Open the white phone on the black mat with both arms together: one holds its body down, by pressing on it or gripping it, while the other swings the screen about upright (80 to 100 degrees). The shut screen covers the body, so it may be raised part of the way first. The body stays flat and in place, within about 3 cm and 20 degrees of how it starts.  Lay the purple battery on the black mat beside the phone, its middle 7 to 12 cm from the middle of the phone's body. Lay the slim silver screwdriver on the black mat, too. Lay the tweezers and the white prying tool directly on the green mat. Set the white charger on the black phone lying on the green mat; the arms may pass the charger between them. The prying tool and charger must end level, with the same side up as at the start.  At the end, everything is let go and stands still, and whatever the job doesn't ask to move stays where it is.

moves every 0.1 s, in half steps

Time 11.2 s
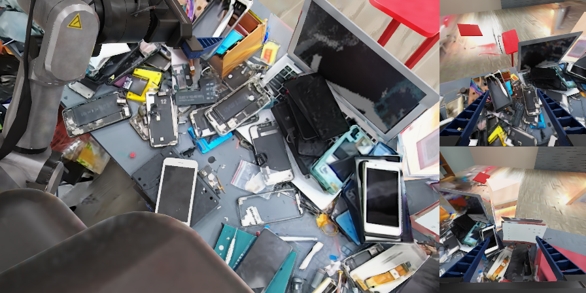C572 R605661254541556572587498451101e533652167 L494665364569559541551500414101e418656288

R489510502496486498460 L479510500497494503491
R477520505492470497460 L456518502494490505491
R474526502487466495461 L442524504493488507494e444486492
R473528500489466494480e530468462 L440524503493486507500e432480494
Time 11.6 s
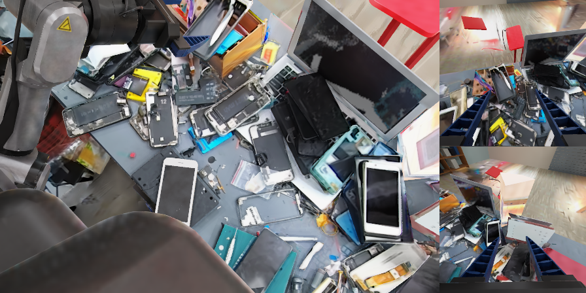C572 R601664255528559576595493471053e536649164 L486668365564563543557498418092e413655287

R470528503490464495492e534466463 L441528500494488508500
R472532499486464497500 L445526499494488508500
R472530502487464495500 L442522502493486507500e448478491
R473526506489464494500 L442524502493486507500e438472494
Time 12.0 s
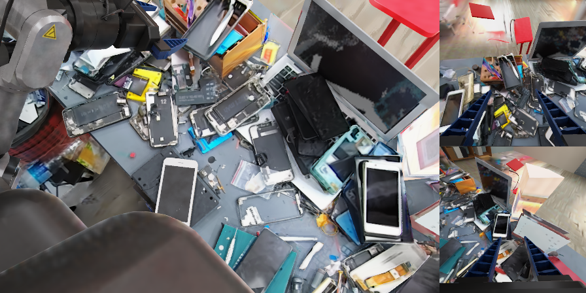C572 R594670256510564576599487498049e543643159 L474673365557568546565497424092e404652285

R473526506489466497500 L441528500492490510500
R473524506489464497500e543464493 L443526497493490507500
R473524506489464494500e546460494 L442524502493486507500
R474526502486464494500 L442526502493486507500e454472491
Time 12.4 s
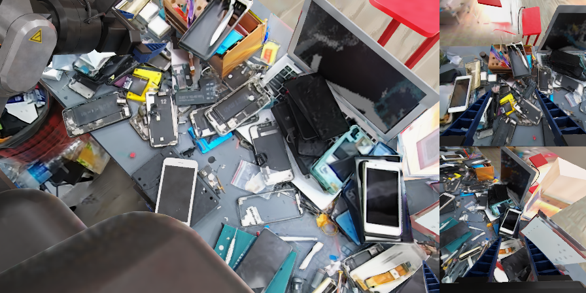C572 R588675256493570571596485525049e551637159 L463677365550573547571496430092e397649282

R470524503487464495500 L440524503493486507500e448466496
R473522506490464495500 L438528500492488510500
R471524507490464495500e542464516 L442526499491488508500
R473524506490464495500e546458515 L442524502493486507500
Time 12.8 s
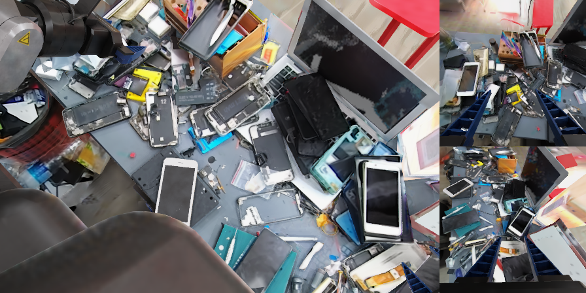C572 R582679258479575563587484547049e557633162 L453682365543577547577496436092e390645281

R476526500486464494500 L440524503493486507500e466472493
R473524503487464495500 L440526503493486507500e463468495
R474520507489464494500 L439528499492488510500
R474522507490464495500e535470538 L443528497491488508500
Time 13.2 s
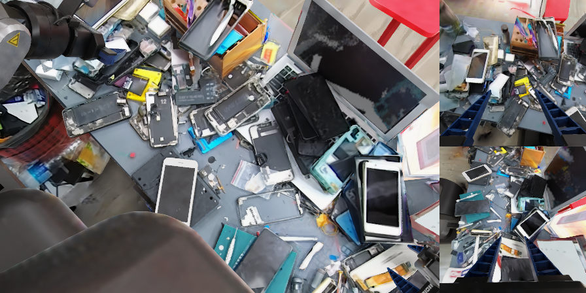C572 R577684257468581549570486570049e563629169 L441687366534582547583497444092e385640279

R473522509490462495500e536466540 L442526502493486507500
R480524502488464492500 L440526503493486507500
R476520506489464494500 L442526502493486507500e479476500
R474522507489464494500 L442528502491486508500e479474503
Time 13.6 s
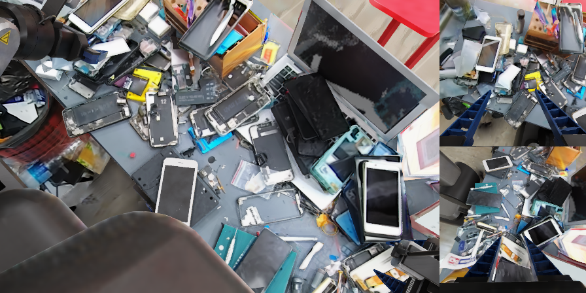C572 R571690258459586531545490589049e569625179 L428693367525586545589499454092e382637279

R476522509489462494500e520478555 L445530499491488508500
R476520509490462495500e521472556 L446530498493486507500
R481520503489464494500 L443530500491486505500
R480520505489464494500 L445532502490486504500e490486507
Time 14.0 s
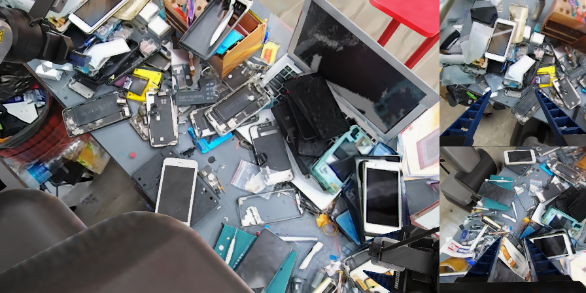C572 R566695258457589512520496598049e571622190 L417699367517589542593500463092e381636279

R474522507492462494500 L445530502490488504500e488484508
R476524509493464493500e503484551 L448532499490488504500
R474528507498464491500e504482540 L448534499491488502500
R474530504501462489500 L450532502491488502500
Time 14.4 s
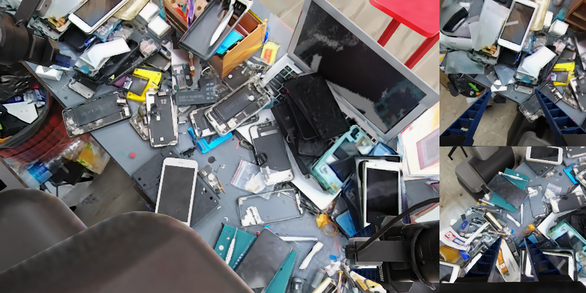C572 R561700259460592499493499600049e571620199 L406706366511592536596500471092e380634280

R471532504503462489500 L452532503491486502500
R469530507503462492500 L455532504491486502500
R470530506503462492500e499490528 L453532502491488502500
R471530507505462490500e502484528 L456532502491488502500
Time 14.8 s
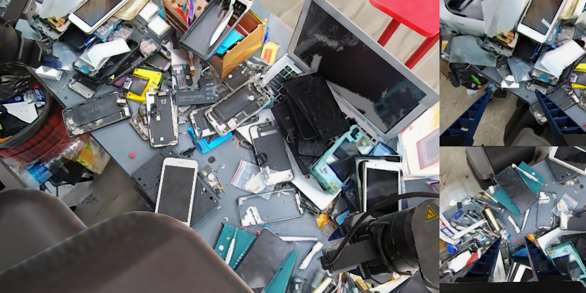C572 R555707261468594492467497594049e570621204 L396712367506595531598500481092e381634283

R487516501502476493500 L476520503496494501500
R487516504502476493500 L497506503
R481524506503468492500 L504500502
R480518505502478496500e499486523
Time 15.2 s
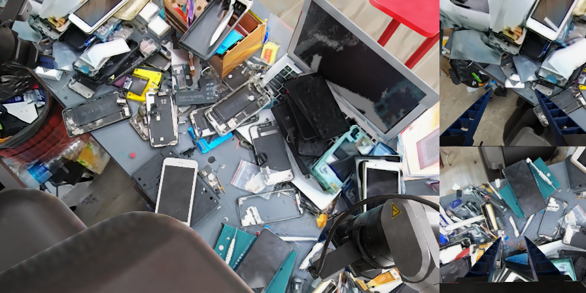C572 R552711261474596488449497586049e569621207 L393714367505595530598500482092e381634284

R484514504502482496500e503480521
R496516501503476492500
R489516502502476493500
R489510502500486497500
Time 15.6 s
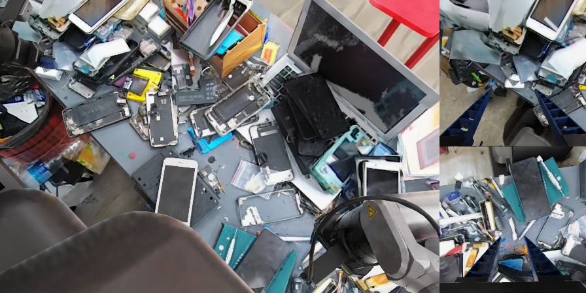C572 R550714261480597486438499579049e569619211 L394714367505595530598500482092e381634284

R491508502501488499500
R493510501502488496500e501484516
R490510501502488496500e501482518
R494508503502486496500
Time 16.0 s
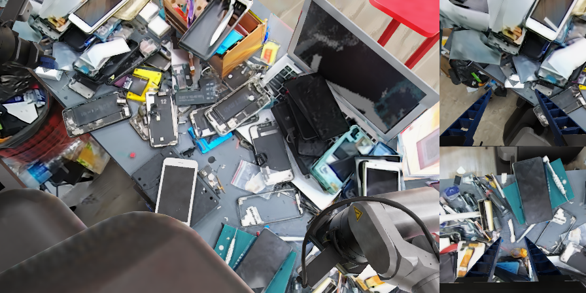C572 R549716261483598485432499573049e569617213 L394714367505595530598500482092e381634284

R493508504502486496500
R491508502500488497500
R494504503500494500500
hold
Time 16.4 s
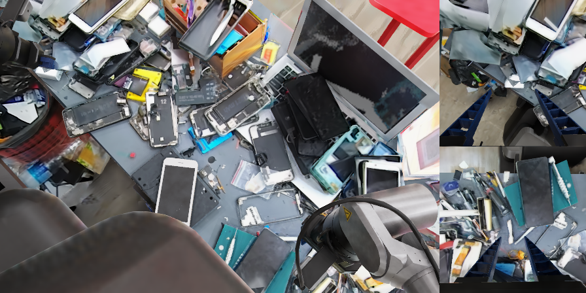C572 R548717262485598485427500569049e568618214 L394714367505595530598500482092e381634284

hold
hold
hold
R500512497500498500479
R500524492500496500479
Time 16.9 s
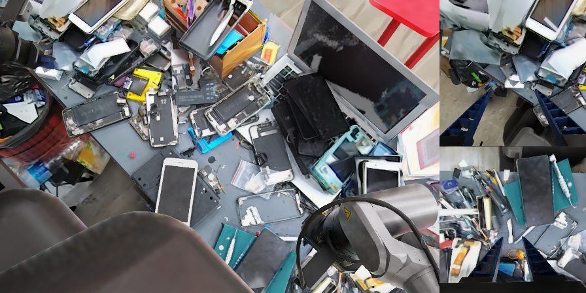C572 R548718262486598485427500568035e568618215 L394714367505595530598500482092e381634284

R501534486500494500488 L500518494500508500482
R499534484 L502538490500518500482
R496536487 L502552496497510500490
R496538490 L504554507
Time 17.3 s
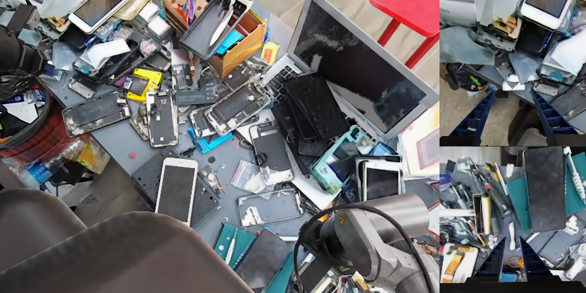C572 R548725260486598485425499566028e567621214 L394721367508595530597500474075e383636285

R495530491 L505542512
R496522493 L503532506
R497514494 L500520503
R499510496 L499512501
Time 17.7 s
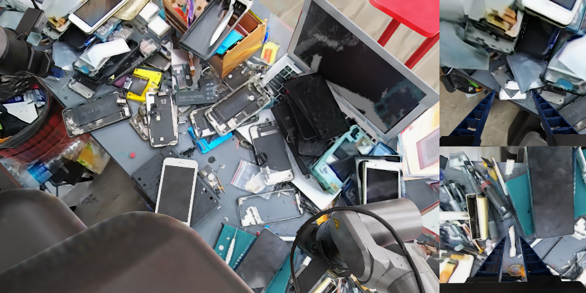C572 R547728259486598485425499567028e565623214 L395726368508595530597500474075e386638288

R499506499499498499472 L497506500500500500467
R499504499499498499472 L499502499500500500467
R499502499500500500485 L499502499500500500480
R500502497500500500485 L497502497500498500488
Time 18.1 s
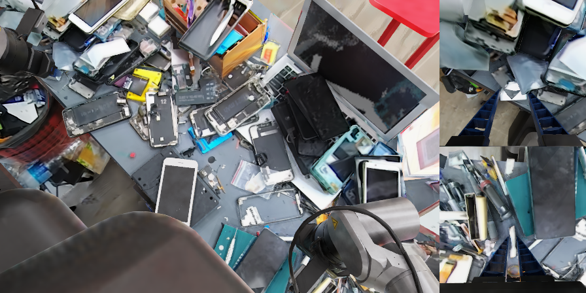C572 R547729259486598485425500566016e565624215 L395727369508595530597500474055e386638288

R500502497500500500485 L497502497500498500488
L500502497500500500488
R500500497
L499500499
R503478500 L501484486
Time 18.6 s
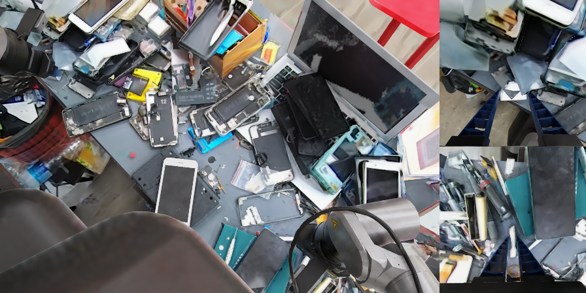C572 R547729259486598484425500566016e565623215 L395727368508595530597500474055e386638287

R504458502 L504470475
R504446507 L502456482
R502444509 L503450489
R501464507 L500468497
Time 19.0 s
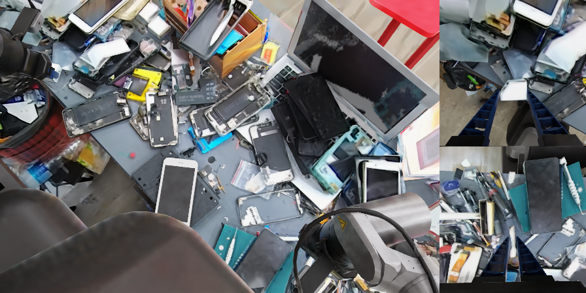C572 R547720259486598484425500566016e568619213 L397719364508595530597500474055e382636283

R502486509 L497488503
R501496504 L499496501
R500496503 L500496503
R500496503 L500496503
R501496504 L498496504
R500496503 L498496504
hold
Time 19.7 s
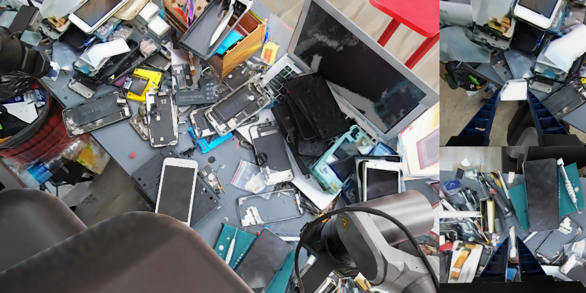C572 R548719259486598485425500566016e569618213 L396718364508595530597500474055e381635282

hold
R486494488500492500490 L519488491500506500490
R473488476500484500490 L535478482500514500490
R461492466500476500490 L547482474500524500490
R459496461500470500490 L548492470499530501490
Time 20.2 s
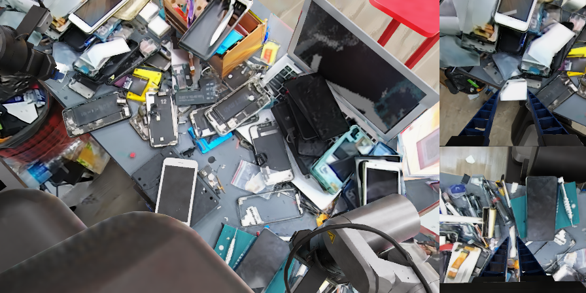C572 R542717255488598483417500556016e570617211 L404715361512595529593500463055e380634281

R458500460499470501490 L552500468499530501490
R458502460499472501490 L552500468500528500490
R459506461500474500490e501492507 L554502467500526500490
R459510461500474500490e498494510 L554504467499526501490
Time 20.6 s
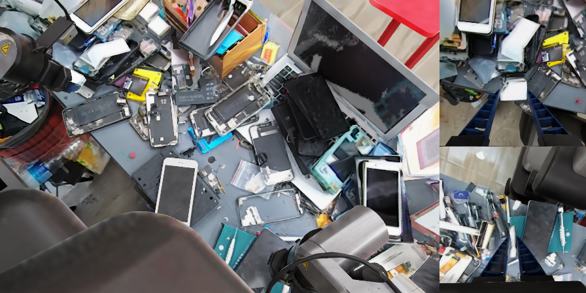C572 R534718247492598481408500539016e570617211 L414714355517595526584500445055e380634279

R478522476499484499490 L552504468499526501490
R489534491 L551502470500526500490
R496532496 L554500470500526500490
R496524496 L552502468500524500490
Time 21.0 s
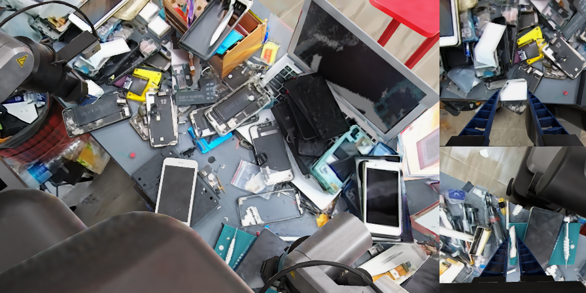C572 R532723245493598481406500535016e569618212 L425714349521595523572500431055e380635279

R496512498500500500514 L552502468500524500490
R497506497500500500509 L552502468500526500490
R497474497500500500507 L554500467500526500490
R497446497 L553500466500526500490
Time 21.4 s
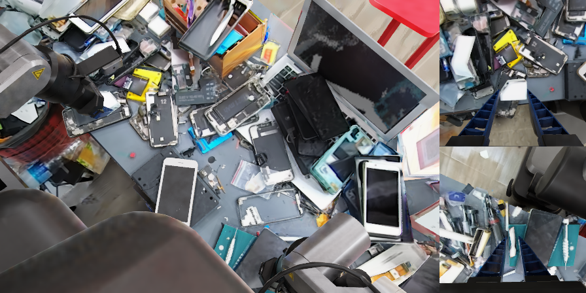C572 R531720244493598480406501535024e569617212 L435714342525595519559500419055e381635280

R514434506501506501516 L551500464500526500490
R527436508503514500516 L550502463500526500490e501496516
R538446509503518497509e522450483 L549502461500526500490e501494518
R536456507501518499500e519452485 L547500460500526500490
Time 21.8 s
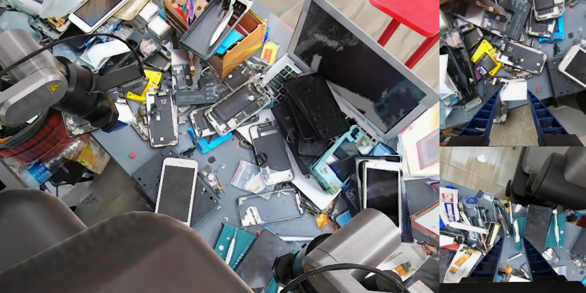C572 R536709246491598482410500544039e574609208 L445715335528595514544500410055e381635282

R541460506503520497500 L547500460500526500490
R541460506503520497500 L546500458500526500490
R538460509501520499500 L546500458500526500490
R538460509501520499500 L546500458500526500490
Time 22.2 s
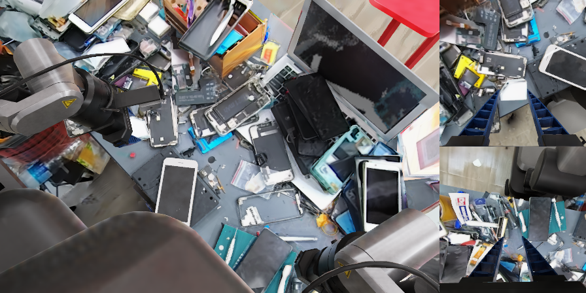C572 R544701247490598484417500556039e576602204 L454715326530595508527500404055e383636284

R539460507503522497500 L546500458500526500490
R542460508503522497500 L544500457500526500490e510498529
R539458507501520499500e506460483 L546500458500526500490e511498530
R539458507501520499500e505460485 L546500458500526500490
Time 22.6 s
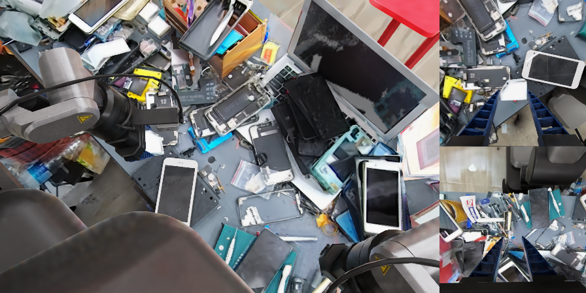C572 R550693248488598487426500567039e578596200 L461715319530595503512500401055e385636289

R542460508503520497500 L547500457501526499490
R541462506503522497500 L547500457501526499490
R542460508503522497500 L546500455500526500490e525506534
R541460509501520499500 L547498457499526499490e528502540
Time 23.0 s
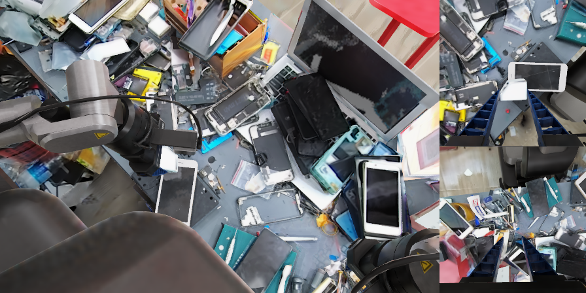C572 R559684249488599490438500578039e579590196 L471715309530595497492500400055e390639293

R541460509501522499500 L546498458500526500490
R541460509503522497500 L546500455500526500490
R541460506503520497500e499464490 L549498456501526499490
R538460506501520499500e497464494 L547498457501526499490e539504537
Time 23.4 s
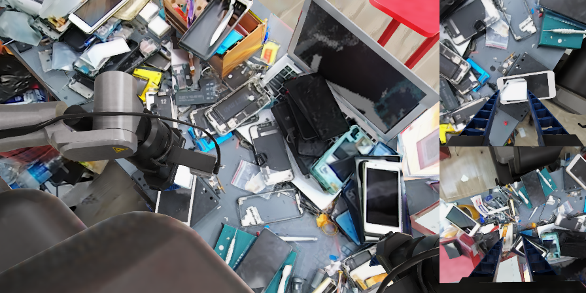C572 R566676250487599493450499587039e579585193 L480715301529595492474500403055e398642298

R528476504500512497500 L546498455499526499490e542500543
R511492503 L543500458500526500490
L543502458500526500490
L546500455501526499490
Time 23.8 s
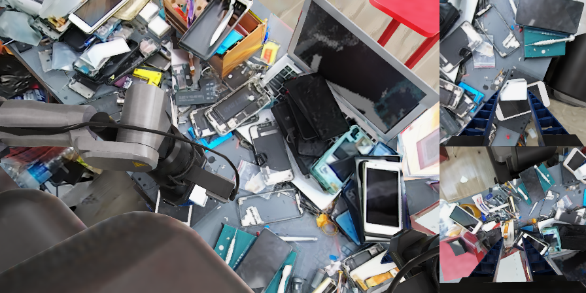C572 R569674251488599494453500588039e578582193 L489715292528595487457500410055e407644304

L544500457500526500490e555500534
Re498486504 L545500454499526499490e560494540
Re497482506 L542498459501526499490
L542500454500526500490
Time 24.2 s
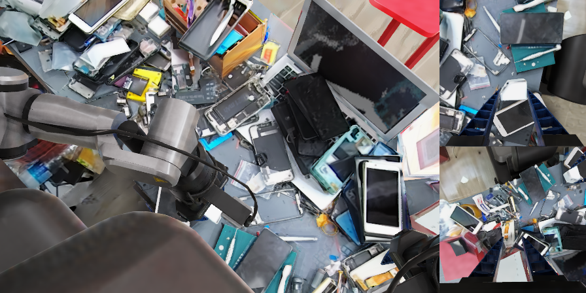C572 R569674251488599493453500588039e578581193 L497715283525595482442500419055e418644309

L543500452500526500490
L543500455500526500490e570492526
L542500454500526500490e572484529
L543498461501526499490
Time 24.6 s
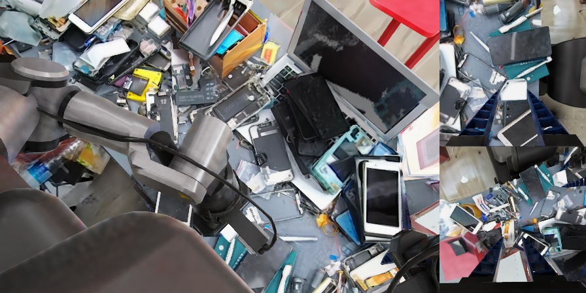C572 R569674251488599493453500588039e578581194 L506715274521595478428500431055e432644312

L543498455501526499490
L540500455500526500490
Re497486506 L540500455500526500490e576480509
Re497484506 L542500457500524500490e577474511
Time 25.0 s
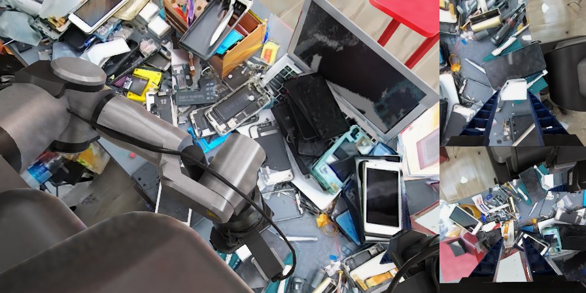C572 R569674251488599494453500588039e578580194 L514715265517595474417500444055e445643311

L528498477501516499490
L521500478501514499490
L521504475501516501490
L524500470500516500490e551478500
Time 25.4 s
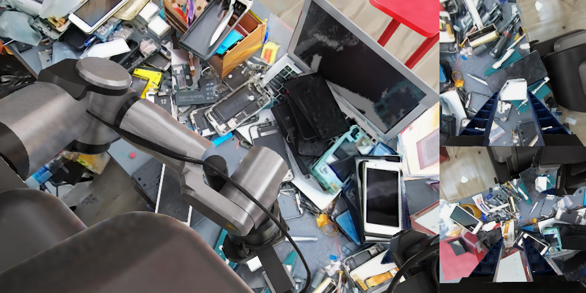C572 R569674251488599493453500588039e578579194 L519715260514595472411500454055e454641310

L516500482500510500490e539474510
L507510496
L501518499
L502518496
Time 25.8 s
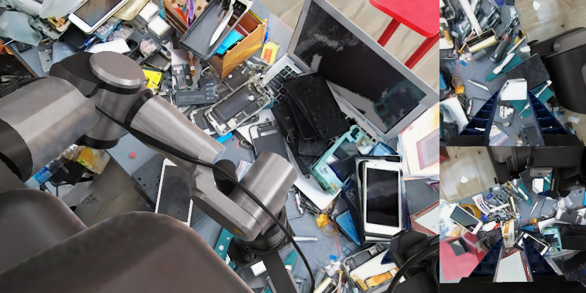C572 R569674251488599494453500588039e578579194 L520716259514595472410500456055e458639311

L502516496e510494502
L500514497e511492503
L500512500
L500514500500502500490
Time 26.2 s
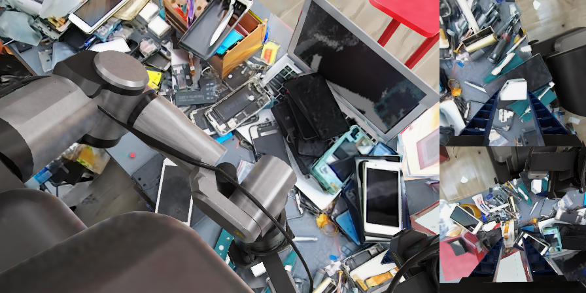C572 R569674251488599494453500588039e578579194 L521719258514595472410500457055e459638311

L500510497
L500506497500502500517
L497504497501502501517
L497502497501500501512
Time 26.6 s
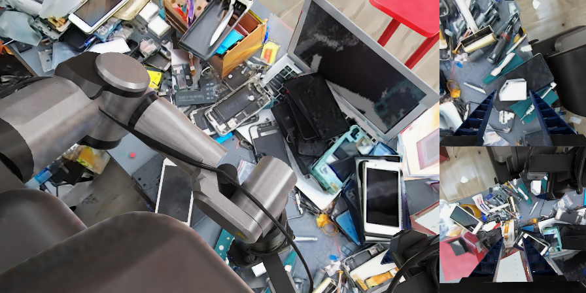C572 R569674251488599494453500588039e578579194 L521720258513595472410500457070e460638311

hold
hold
hold
L497470508
L492440518
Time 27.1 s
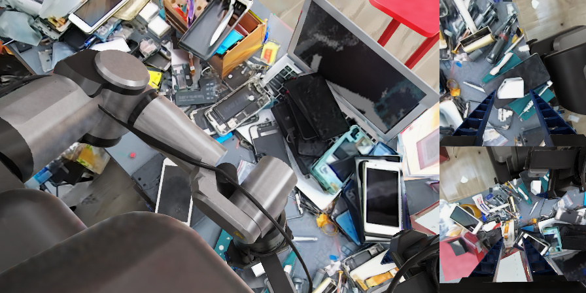C572 R569674251488599494453500588039e578579194 L520716258512595472409499458070e460637312

L489444518503508497473
L484462512507518499473
L480482505511528501484e526462517
L480492505514534501500e536460513
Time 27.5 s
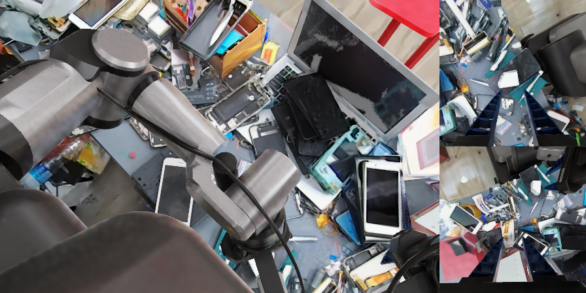C572 R569674251488599494453500588039e578579194 L516710260509597476404502472044e462631316

L477500505517536501500
L476502500517536501500
L476502497517536501500
L477502499517536501500e543462496
